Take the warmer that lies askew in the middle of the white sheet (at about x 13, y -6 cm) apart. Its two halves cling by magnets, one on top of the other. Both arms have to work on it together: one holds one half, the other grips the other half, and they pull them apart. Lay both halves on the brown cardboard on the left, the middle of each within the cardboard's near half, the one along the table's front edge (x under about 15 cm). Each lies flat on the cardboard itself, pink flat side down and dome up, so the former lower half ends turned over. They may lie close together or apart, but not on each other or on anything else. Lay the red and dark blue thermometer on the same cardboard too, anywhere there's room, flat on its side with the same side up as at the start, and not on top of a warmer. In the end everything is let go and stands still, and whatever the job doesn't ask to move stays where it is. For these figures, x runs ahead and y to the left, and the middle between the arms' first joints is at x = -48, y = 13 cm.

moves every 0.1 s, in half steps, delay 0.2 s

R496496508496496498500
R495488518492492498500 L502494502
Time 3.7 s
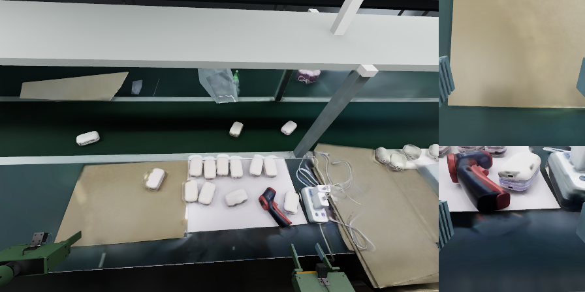C555 R583671264498537593600500502086e603687129 L378670272496582556600499507086e372684196

R486474539482480493500 L502494502
R477464555472472491500
R477456567469468488500
R472456575467464486500
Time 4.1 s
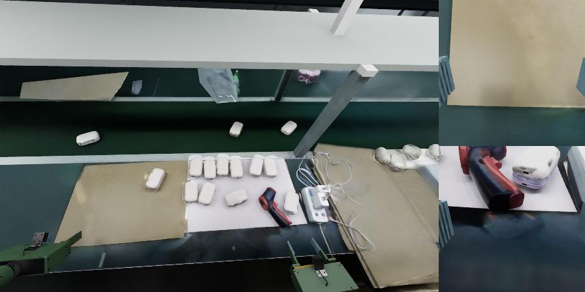C555 R580670269489549586599498514086e610688148 L378670272496583556600500507086e372684196

R470462577467464486500
R470468575467464486500
R471474569469466488493
R473476563470470491493
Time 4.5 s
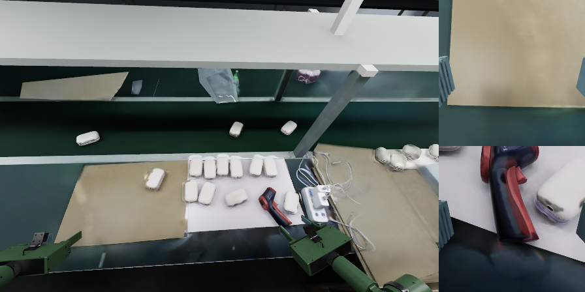C555 R574665283474572564591495541086e618681196 L378670272496583556600500507086e372684196

R480482543480478495500
R489486527490488498500
R493494514494496498500
R498494508e510488508
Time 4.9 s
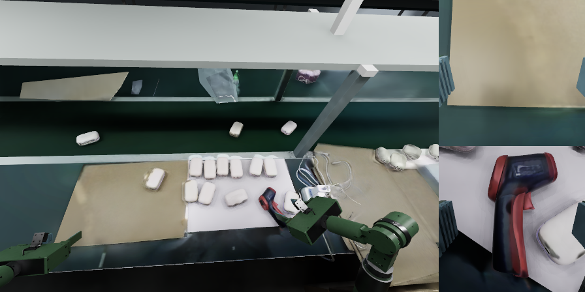C555 R570662294469584544580499559080e616668220 L378670272496583556600500507086e372684196

R500496504e514494499
R502496502
hold
R500496502
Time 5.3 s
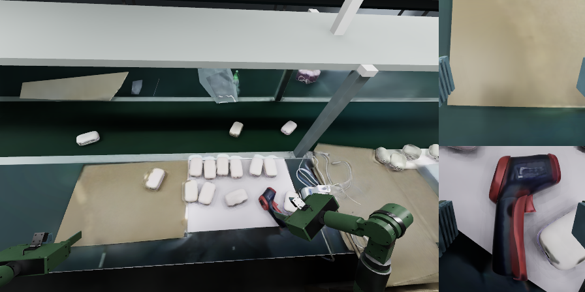C555 R569662294469586541579500561080e617666223 L378670272496583556600500507086e372684196

hold
R500508500500502500474
R496518500500502500474
R494538500500506500489
R492554500500508500500
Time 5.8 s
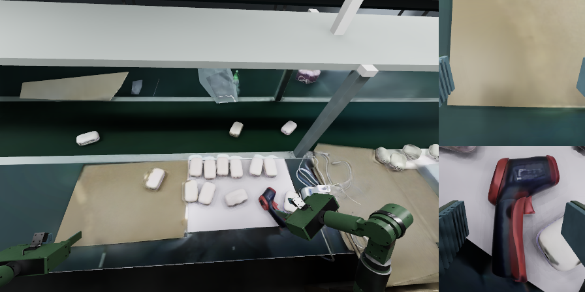C555 R569662295469585542580500560061e617667222 L378670272496583556600500507086e372684196

R490560498e506528460
R492558500500504500500e508524462
R498550500
R498544500
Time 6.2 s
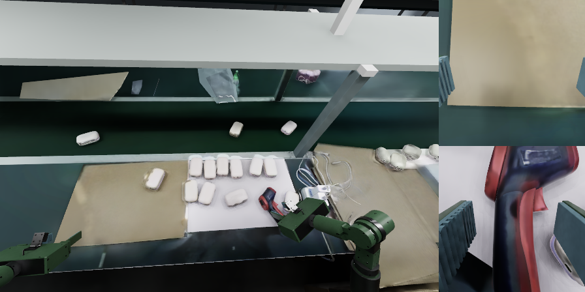C555 R567674295471585544583499556054e617672215 L378670272496583556600500507086e372684196

R498534500
R500526500
R500516500
R500510500
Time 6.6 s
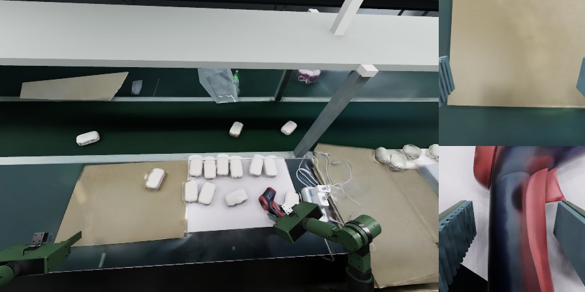C555 R566681295471585544583500556054e617675210 L378670272496583556600500507086e372684196

R500504500500500500460
R500500500500500500460
R500500500500500502460
R500500500500500500460
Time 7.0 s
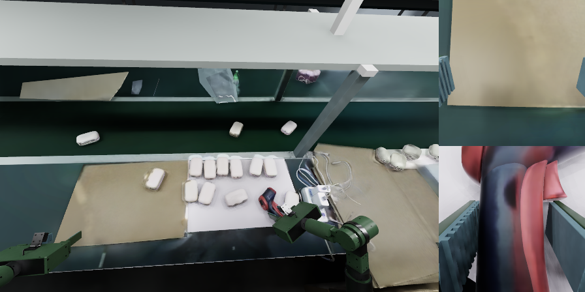C555 R567682295471585544583499555043e617676209 L378670272496583556600500507086e372684196

R500500500500500500460
hold
hold
hold
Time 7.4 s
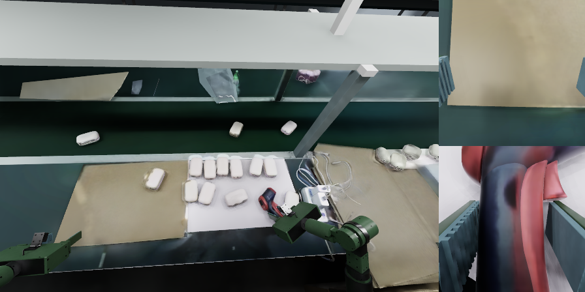C555 R566682295471585544583500556043e617675210 L378670272496583556600500507086e372684196

hold
R500488500
R500474500
R498450500
R494426502
R472422501
R450428498
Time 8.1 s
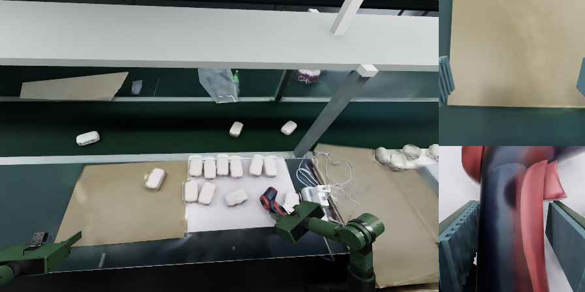C555 R567676295471586543583500556043e616673214 L378670272496583556600500507086e372684196

R416450496502494500490
R392470495502490500490
R378486492500484500490
R374492492500480500490
